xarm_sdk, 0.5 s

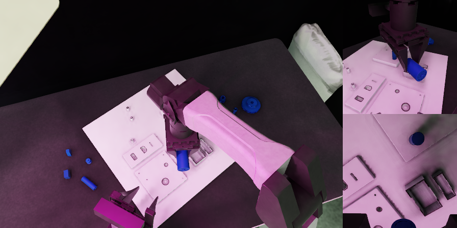R 355 -92 84, 7 -3 -100, -25 -97 1, 29. L 275 29 108, 69 -68 -25, -71 -71 0, 50. Camera 144 8 757, 45 -15 -88, -31 -95 0
right.set_servo_cartesian([355.3, -92.4, 84.3, 179.3, -4.2, -14.4])
right.set_gripper_position(336)
left.set_servo_cartesian([275.3, 29.3, 108.1, -179.0, -75.5, -46.0])
left.set_gripper_position(577)

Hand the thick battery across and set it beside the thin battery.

right.set_servo_cartesian([331.0, -29.2, 109.2, 180.0, -5.9, -44.1])
right.set_gripper_position(0)
left.set_servo_cartesian([275.3, 29.3, 108.0, -178.6, -75.4, -46.3])
left.set_gripper_position(571)
